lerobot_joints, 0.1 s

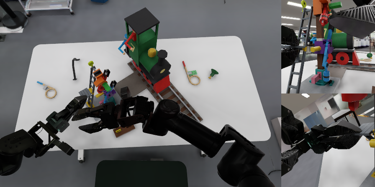R joints -39 -18 62 -89 -160 27 -37, 319 234 192, -13 94 -30, -47 -33 -82, 44. L joints -30 77 -78 -103 -34 1 41, 445 237 138, 78 -62 -8, -5 7 -100, 5. Camera 161 -12 856, 39 1 -92, 0 -100 -1
{"right_j1.pos": -38.7, "right_j2.pos": -18.5, "right_j3.pos": 61.8, "right_j4.pos": -89.3, "right_j5.pos": -160.3, "right_j6.pos": 26.7, "right_j7.pos": -36.9, "right_grip.pos": 46, "left_j1.pos": -30.3, "left_j2.pos": 76.9, "left_j3.pos": -77.9, "left_j4.pos": -103.1, "left_j5.pos": -34.2, "left_j6.pos": 0.9, "left_j7.pos": 40.7, "left_grip.pos": 5}

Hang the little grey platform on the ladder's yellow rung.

{"right_j1.pos": -38.7, "right_j2.pos": -18.5, "right_j3.pos": 61.8, "right_j4.pos": -89.3, "right_j5.pos": -160.3, "right_j6.pos": 26.7, "right_j7.pos": -36.9, "right_grip.pos": 47, "left_j1.pos": -30.2, "left_j2.pos": 76.6, "left_j3.pos": -78.0, "left_j4.pos": -102.7, "left_j5.pos": -34.2, "left_j6.pos": 0.7, "left_j7.pos": 40.9, "left_grip.pos": 0}
